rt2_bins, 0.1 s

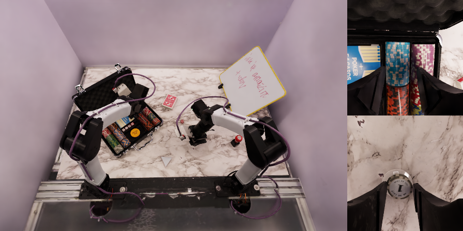R 226 -117 27, -18 45 -88, 93 37 0, 39. L 398 186 62, 60 30 -75, 63 -74 21, 47. Camera -135 12 889, 51 -3 -86, -2 -100 2

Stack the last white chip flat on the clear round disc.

0 128 128 128 128 128 128 90 128 126 138 128 128 126 111
